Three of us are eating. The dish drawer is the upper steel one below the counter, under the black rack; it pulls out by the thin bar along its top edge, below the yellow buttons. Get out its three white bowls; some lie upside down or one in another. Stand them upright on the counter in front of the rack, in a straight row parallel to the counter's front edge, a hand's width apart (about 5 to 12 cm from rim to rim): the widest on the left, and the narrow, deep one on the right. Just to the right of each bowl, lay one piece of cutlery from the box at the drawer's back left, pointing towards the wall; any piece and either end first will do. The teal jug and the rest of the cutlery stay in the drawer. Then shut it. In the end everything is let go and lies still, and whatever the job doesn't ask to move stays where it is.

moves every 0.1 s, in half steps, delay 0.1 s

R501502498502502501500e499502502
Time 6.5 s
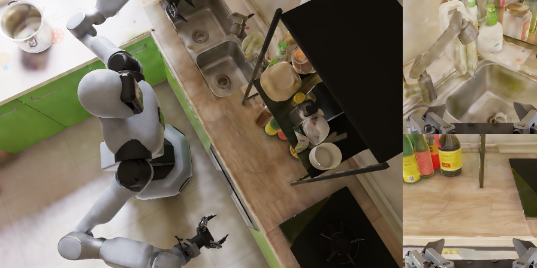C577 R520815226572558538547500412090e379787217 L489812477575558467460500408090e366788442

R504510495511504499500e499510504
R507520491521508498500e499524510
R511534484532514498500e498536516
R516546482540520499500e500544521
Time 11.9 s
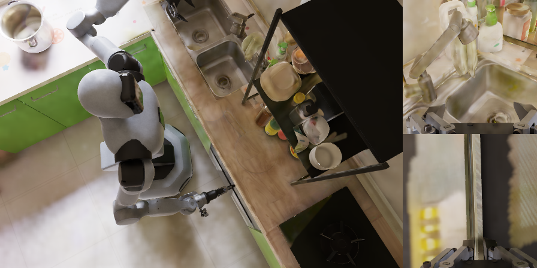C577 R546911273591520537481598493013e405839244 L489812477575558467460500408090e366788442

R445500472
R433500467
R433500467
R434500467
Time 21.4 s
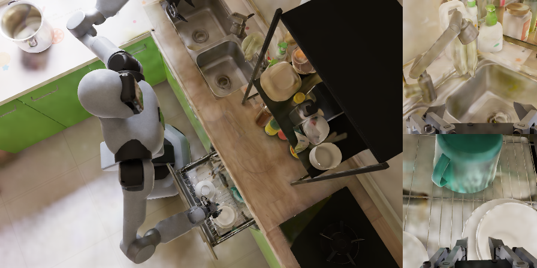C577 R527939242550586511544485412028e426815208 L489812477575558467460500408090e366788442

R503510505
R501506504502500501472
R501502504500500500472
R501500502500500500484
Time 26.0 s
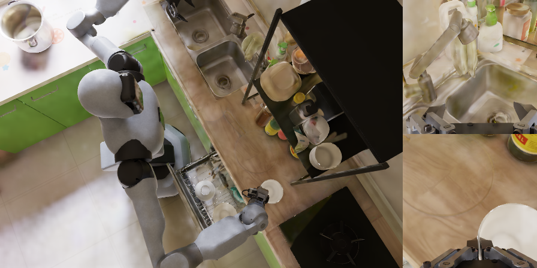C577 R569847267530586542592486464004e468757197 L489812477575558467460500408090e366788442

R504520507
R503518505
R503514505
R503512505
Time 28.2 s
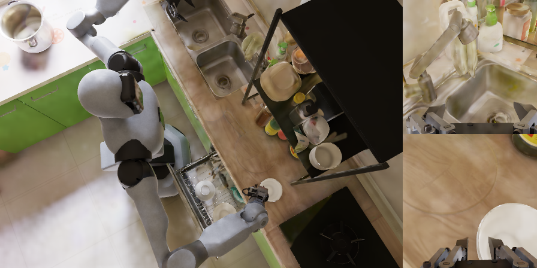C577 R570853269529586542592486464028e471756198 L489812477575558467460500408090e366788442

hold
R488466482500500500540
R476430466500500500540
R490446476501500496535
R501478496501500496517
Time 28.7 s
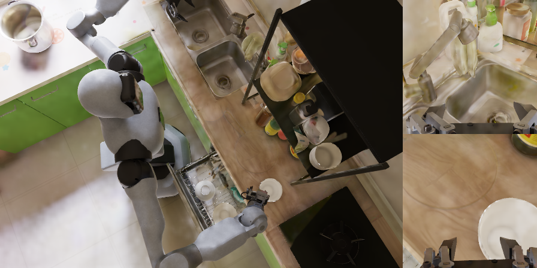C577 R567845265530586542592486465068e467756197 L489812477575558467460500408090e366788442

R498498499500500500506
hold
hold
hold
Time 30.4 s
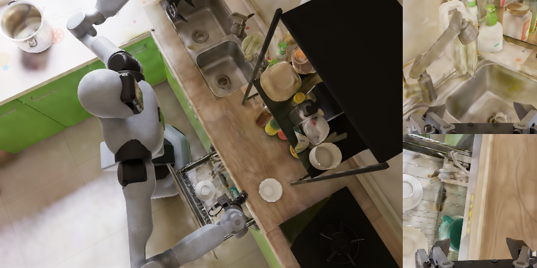C577 R537853261518592535569463562075e448761192 L489812477575558467460500408090e366788442

R452522507485458496500e492518500
R467516507489466495500e496514499
R480510505492480498500e496518499
R492504506498494499500e498514499
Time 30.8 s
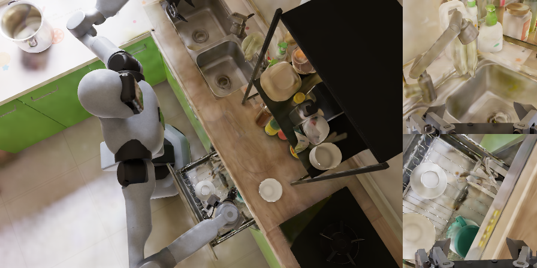C577 R529856261513594531551467579075e446764191 L489812477575558467460500408090e366788442

Re498516499
Re496518499
Re496518499
Re496518499
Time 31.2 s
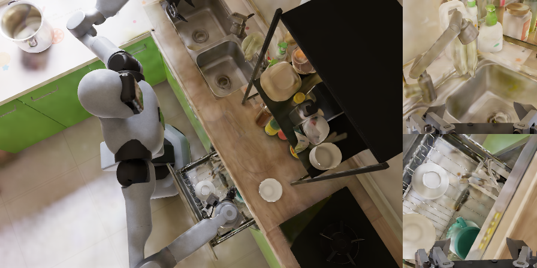C577 R529856262513594531551467580075e446764191 L489812477575558467460500408090e366788442

Re496518499
R499502498e500500500
R497510487498500499500e496504499
R497522474496504501500e490508499
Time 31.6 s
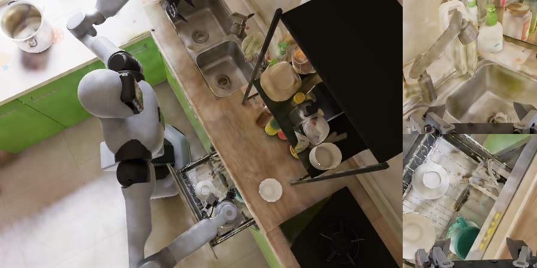C577 R529857261513594530550467580075e445764191 L489812477575558467460500408090e366788442

R493534465495506503500e486514498
R488544455495506503500e480522498
R483554450493508502500e475530499
R479564450493508504500e477532500
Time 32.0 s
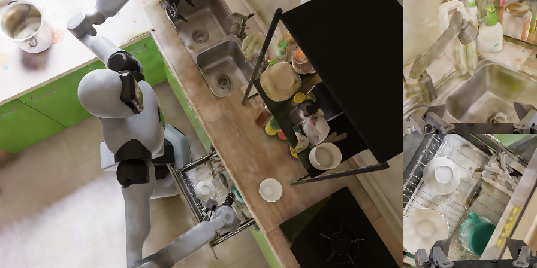C577 R527866252513596525554472580075e442768191 L489812477575558467460500408090e366788442

R474572453492506506500e479538502
R468578458492504506500e479544502
R460586466492502506500e480548505
R456592477494500507500e485552508
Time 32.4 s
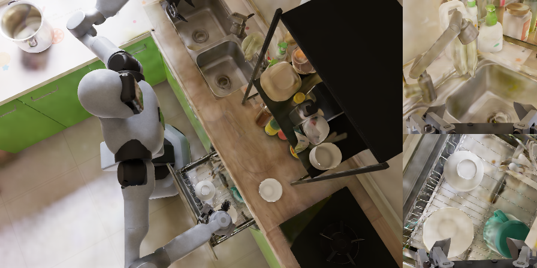C577 R521882244511598518556479580075e439777192 L489812477575558467460500408090e366788442

R455596491493498509500e491558510
R453598504493494509500e500562515
R456596517493488509500e506562516
R456594529493486509500e511562520
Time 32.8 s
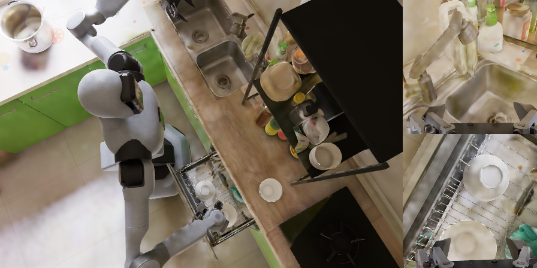C577 R512903244505599513552486584075e438789195 L489812477575558467460500408090e366788442

R460590539494482507500e517560521
R465584544495480505500e523556523
R470576550495476505500e527552524
R475568553495474503500e532550526
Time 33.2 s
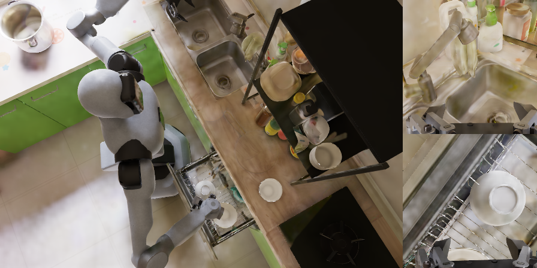C577 R505920254500600509538492592075e443801199 L489812477575558467460500408090e366788442

R481560553496474501500e532544526
R485554548494474500500e534538526
R490546545494476500500e535532524
R494536538494478498500e531526523
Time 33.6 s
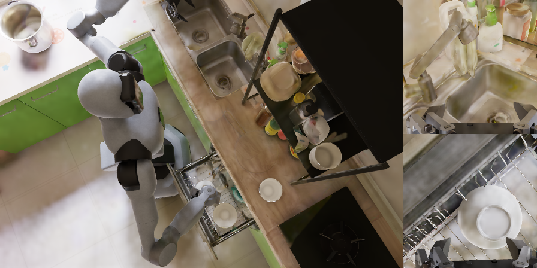C577 R502930264499600505521495598075e450809204 L489812477575558467460500408090e366788442

R496530530495480496500e524520519
R495524524496484499500e520516516
R495516517498490499500e513512512
R498510508e507506506
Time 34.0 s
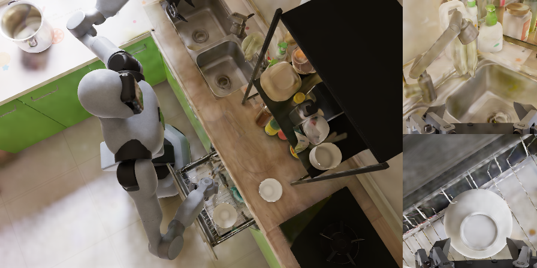C577 R502935270501600501506499600075e456813208 L489812477575558467460500408090e366788442

R496506501e499504502
R497504497
R496502499
R496502499
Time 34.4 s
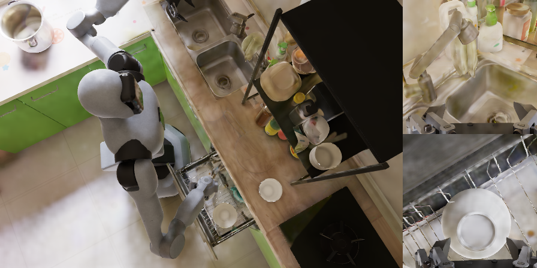C577 R502936271501600501505499600075e457813208 L489812477575558467460500408090e366788442

R496502499
R495502496
R497502497
hold
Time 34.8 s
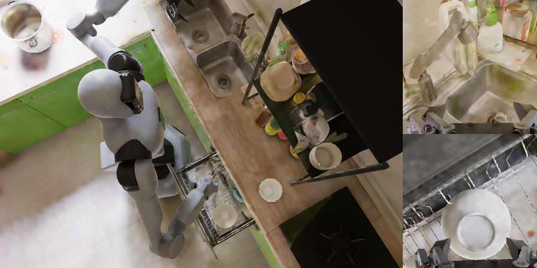C577 R502936271501600501506499600075e456813209 L489812477575558467460500408090e366788442

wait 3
R498510499
R498520499
R496522501
R496518499
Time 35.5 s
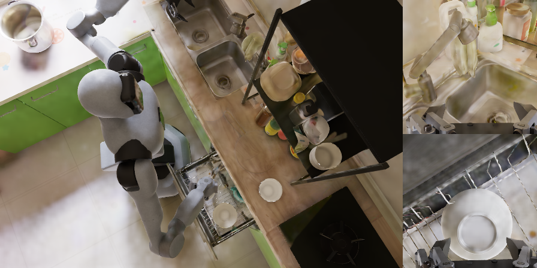C577 R502939270501600501506499600075e456814209 L489812477575558467460500408090e366788442

R496514499
R496512499
R496512501
R498512501e512498503
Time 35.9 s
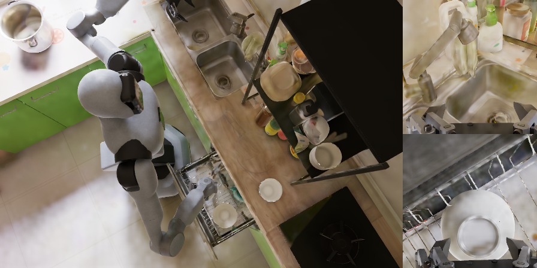C577 R502941270501600501506499600075e457815210 L489812477575558467460500408090e366788442

R498512501e514498502
R502506499
R502502499500498500473
R501500502500498500473
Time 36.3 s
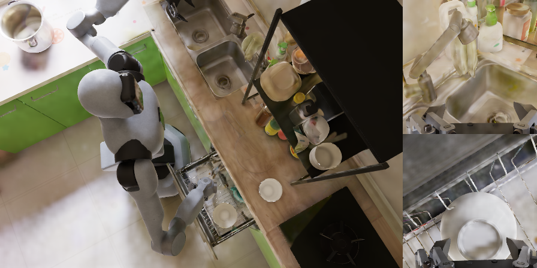C577 R501943270500600501506499600067e458815210 L489812477575558467460500408090e366788442

R501500502500498500481
R501500498498500499486
R501500498500500500486
R500500500500500500486
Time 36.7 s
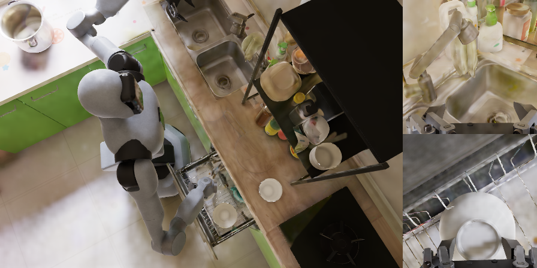C577 R501943270500600501506499600062e458815211 L489812477575558467460500408090e366788442

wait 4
R501498498
R501496498
R500492500
R502492501
R503494503
